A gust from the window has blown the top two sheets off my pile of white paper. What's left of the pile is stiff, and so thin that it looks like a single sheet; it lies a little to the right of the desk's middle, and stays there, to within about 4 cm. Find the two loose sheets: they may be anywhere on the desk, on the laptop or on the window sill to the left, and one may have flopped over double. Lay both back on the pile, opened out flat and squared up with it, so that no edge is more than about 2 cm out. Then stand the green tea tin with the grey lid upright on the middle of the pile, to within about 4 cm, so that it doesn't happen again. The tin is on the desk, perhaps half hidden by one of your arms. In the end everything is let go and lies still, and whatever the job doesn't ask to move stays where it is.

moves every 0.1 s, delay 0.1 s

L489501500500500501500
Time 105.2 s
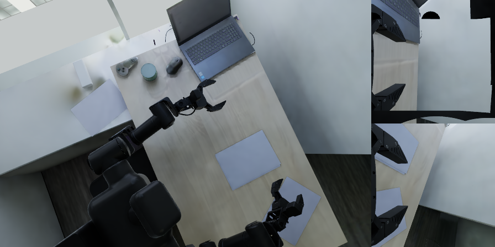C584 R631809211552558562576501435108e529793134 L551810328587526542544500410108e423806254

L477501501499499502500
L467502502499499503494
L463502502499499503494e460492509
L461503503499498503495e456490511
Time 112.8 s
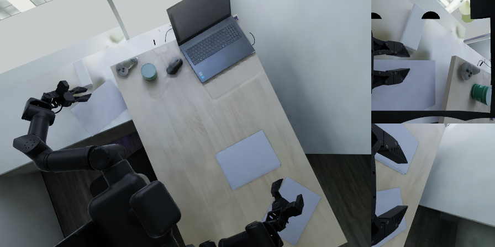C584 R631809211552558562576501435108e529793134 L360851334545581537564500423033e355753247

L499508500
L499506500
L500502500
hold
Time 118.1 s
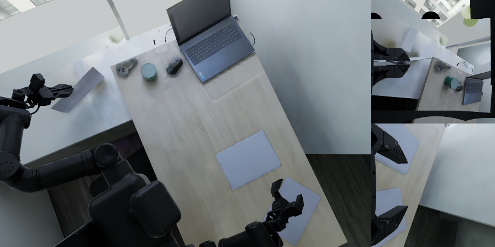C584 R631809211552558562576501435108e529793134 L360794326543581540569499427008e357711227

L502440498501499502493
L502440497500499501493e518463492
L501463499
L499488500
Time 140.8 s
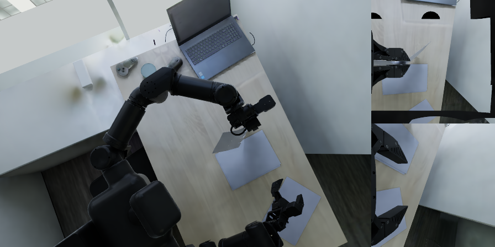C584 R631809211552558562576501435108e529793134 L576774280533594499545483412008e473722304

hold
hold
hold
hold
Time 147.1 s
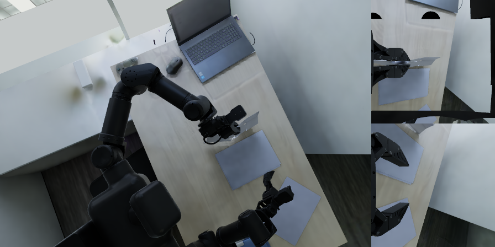C584 R618812221550568553572501431096e529794145 L558787276548587508545483412008e450734317

R476503520495503505492 L482510507504499494493
R471503522493504507493e531481494 L475515506504499494493
R481500511493504506500e529482494 L483510501502500497493
R473499516493504507491e522486508 L484509508501500499493
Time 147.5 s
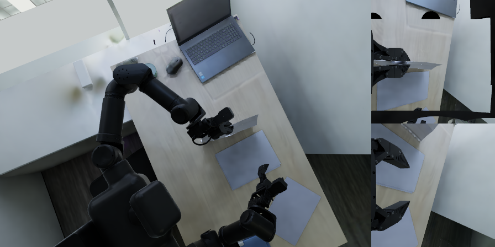C584 R611814227549572550571501429089e532793147 L552790279554583513545484412008e442737319

R468501520492505508491e514491522 L484508519502500498493
R464503525492505508493e505495534 L479512525503499499493
R473503521495503506500e503497524 L486508514
R472504523496501506491e501497522 L488509514501500501493
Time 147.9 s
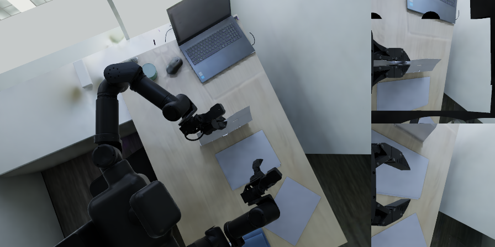C584 R602814233546579540566500425081e536790152 L546793286556581516546486412008e433738320

R473505522495502506491 L487511521502501501493
R469506527495502507493 L484515528
R480503519497501504500 L491510518
R480503517497501504491e523484488 L491512518501499501493
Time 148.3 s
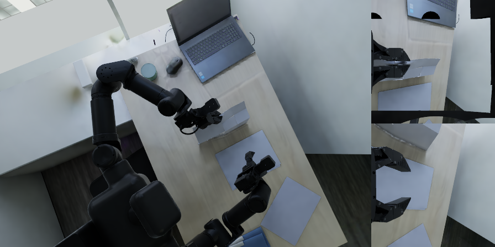C584 R592816241540585533563501422073e538788159 L541797293556581517545488411008e426738320

R476505519495503505491e537473481 L490516521
R474507519493503504493 L486522526502499502493
R483504512495501502500 L490514516
R483504512495501503491e520477504 L492515514
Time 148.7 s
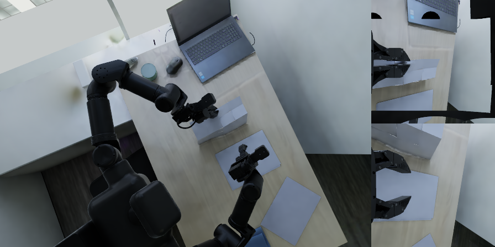C584 R582818249534590528560502420065e547780157 L538803300555581520545491411008e421739320

R479505516495503505491e522471511 L491520518501500501493
R475505521494502504493 L487527523502499502493
R485503512496501502500 L491517514
R482502515497501503491e508483517 L492519512
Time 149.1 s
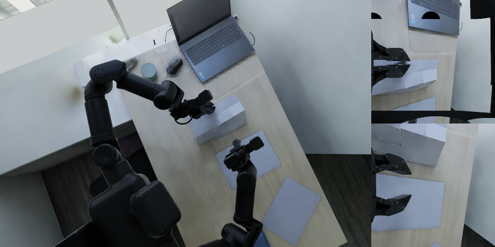C584 R573820255529593521556501417057e554771162 L535810307554582521545493411008e418740319

R477504518496503505491e508479523 L493524514501500501493
R472504523495503505493 L489531518502499502493
R483502515497502503500 L493519511
R483507514497502504491e499488520 L494522509501499502493
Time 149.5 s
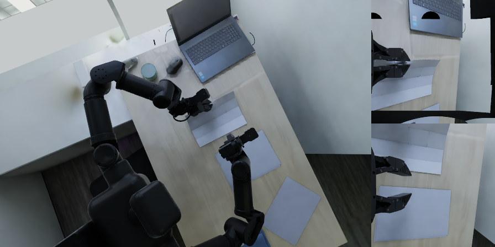C584 R563821263522596515553501415049e555765172 L531820312553582523545496411008e416742319

R479512516495503506491e497487525 L496527511
R476512519495502506493 L493532510501499502493
R486507513497502503500 L494520507
R492510507498502503490 L497516503
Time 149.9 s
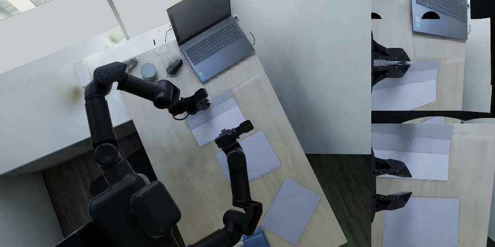C584 R556825268516598509550500413041e553762179 L530829315552582525546498411008e417744318

R492514506498502503491e501488510 L499515504501500500493
R492515505498501503493e502485510 L497518503
R497510503498500501500 L498514503
R497509503498501501500 L498511503
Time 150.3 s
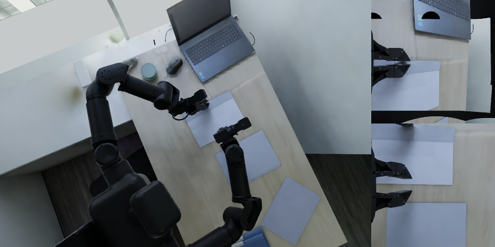C584 R553830271511599507547501412033e553759184 L529835316551582525546499411008e418746318

R496508503 L499509503
R495507503499501502500e502487507 L499508502501500501493
R496508502e503484507 L499508502
R502505502498500499500 L499507502
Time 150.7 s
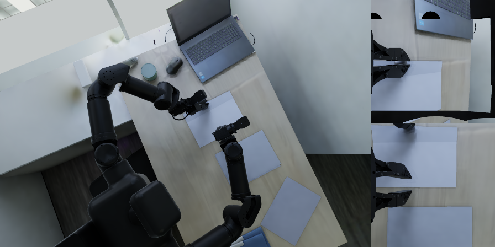C584 R551833272508600505546501411033e552757186 L529838316551582526545500411008e419747318

R499506502 L498508503
R498504502 L499505502
Re501495501 L499502501
Re502495501
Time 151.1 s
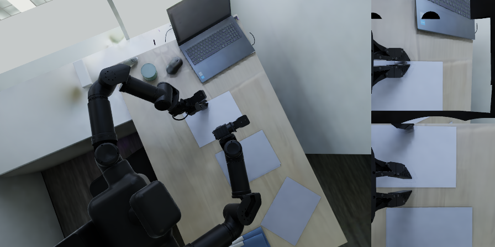C584 R550835273508600504546500411033e552755188 L529840317551582526546500411008e419748318

hold
hold
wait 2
R501502501
R503503502
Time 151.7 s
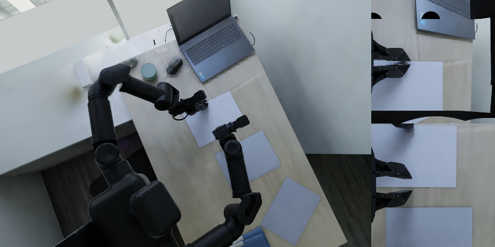C584 R550835273508600504546500411033e552754188 L529840317551582526546500411008e419748318

R504503501
R505503501
R505504501e501490504
R505503501e502489504
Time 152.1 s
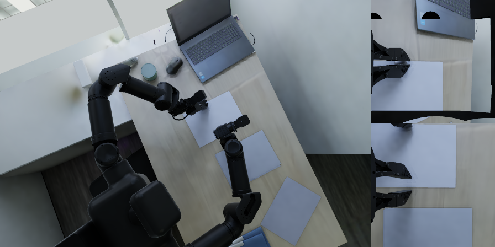C584 R551837273507600504546501411033e551753189 L529840317551582526546500411008e419748318

R508502501
R507504502
R504504501
R505503500
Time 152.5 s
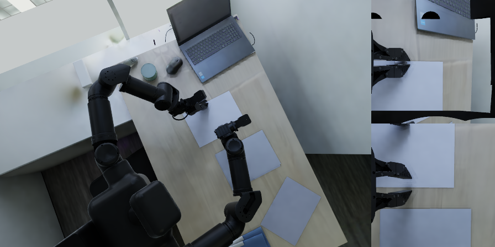C584 R553838274508600504546500411033e551751191 L529840317551582526546500411008e419748318

R505504501
R504504501
R502505500
R500507500
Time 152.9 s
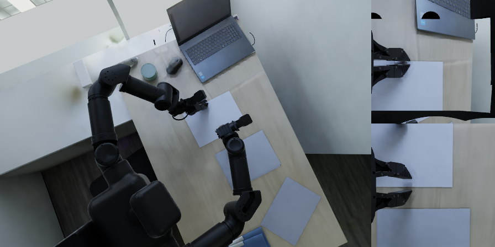C584 R555839274508600504546500411033e551751191 L529840317551582526546500411008e419748318

R500506499
R500507499e499498502
R500508499e499498502
R502505499
